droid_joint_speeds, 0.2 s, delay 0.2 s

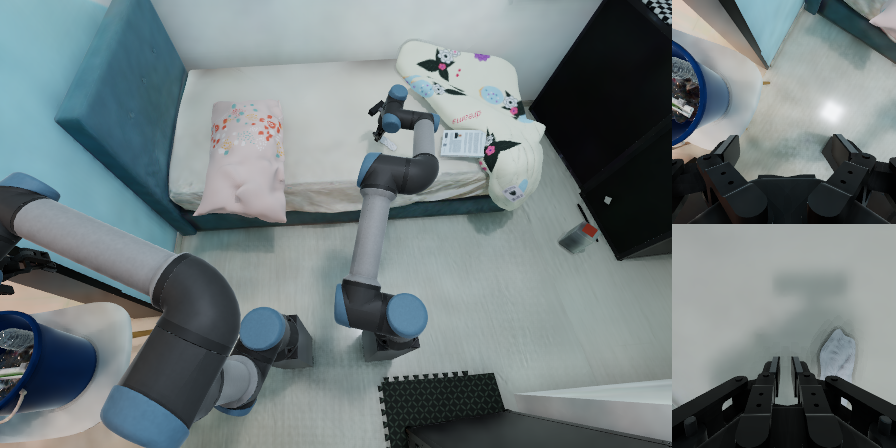R joints -197 -16 34 -110 -79 -60, 905 -284 83, 9 17 -98, 69 -72 -6, 13. L joints -117 -93 87 -90 -94 32, 122 694 553, 12 7 -99, 50 -86 0, 85. Camera -149 -3 1231, 46 -3 -89, -8 -100 -1

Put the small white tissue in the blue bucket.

[-0.02, 0.12, -0.21, 0.06, -0.08, 0.03, 0.53, 0.00, 0.00, 0.00, 0.00, 0.00, 0.00, 0.00]
